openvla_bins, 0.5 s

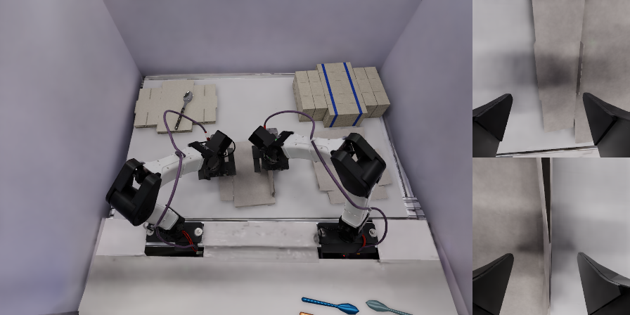R 129 45 1030, -1 15 99, 100 -9 2, 75. L -63 67 1011, 12 15 98, 98 -14 -10, 86. Camera 964, -4 -46 -88

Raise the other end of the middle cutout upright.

128 132 137 123 132 125 222 130 130 135 127 128 127 253
